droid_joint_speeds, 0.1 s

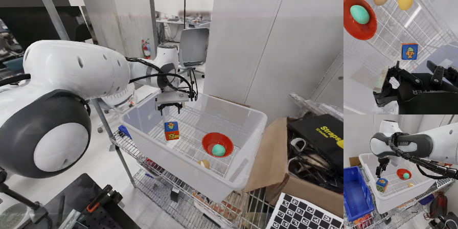R joints 10 60 1 -55 0 116 -34, 775 150 168, 1 1 -100, -70 71 0, 89. Camera 328 -232 671, 58 48 -65, 61 -79 -4

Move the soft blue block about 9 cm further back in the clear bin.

[-0.02, -0.03, 0.02, -0.02, 0.01, -0.03, -0.06, 0.00]
